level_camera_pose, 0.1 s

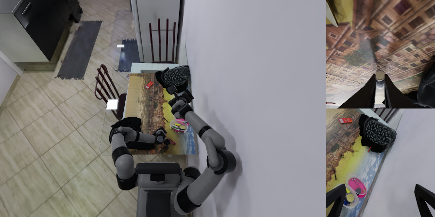R 103 868 594, 1 60 80, 80 -49 35, 89. L -51 1328 539, -30 89 34, -73 1 -68, 11. Camera 1352, 0 86 51, 100 0 0
R526717398501560580580451535089 L487832385470589534427501432011

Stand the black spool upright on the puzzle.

R526717398501560580580452535089 L489829387484596524433508426007
